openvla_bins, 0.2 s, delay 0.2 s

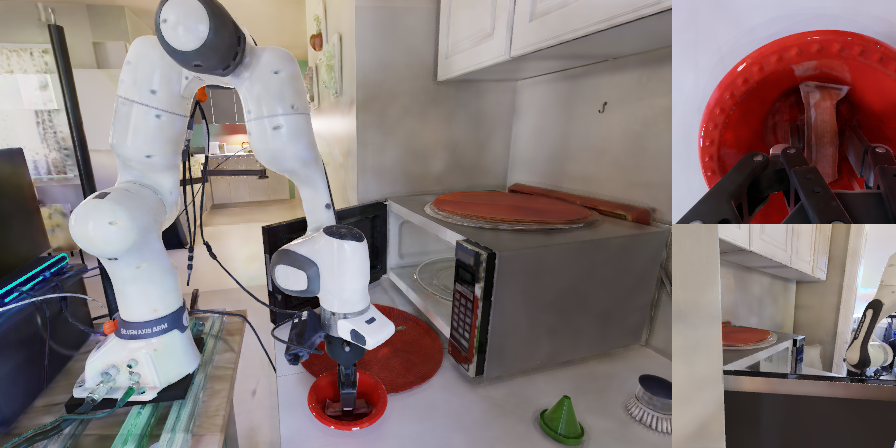R 22 344 632, 2 97 26, -1 -26 97, 37. Camera 526, -2 -96 -27

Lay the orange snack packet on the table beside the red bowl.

128 128 128 129 127 129 73
